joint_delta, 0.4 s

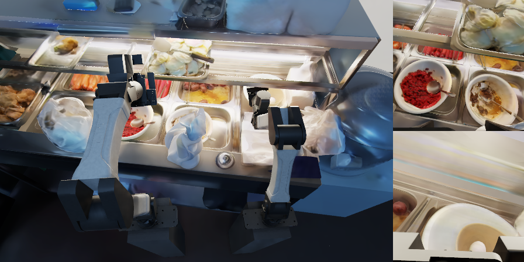R joints -4 126 66 51 6 -13, 578 -279 24, 98 -15 -16, -11 -96 25, 34. L joints -1 72 72 -42 1 -1, 337 224 286, 74 -1 -67, 1 -100 3, 74. Camera -164 47 842, 55 -1 -83, -4 -100 -2

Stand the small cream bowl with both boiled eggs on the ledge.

R489521574429481486501
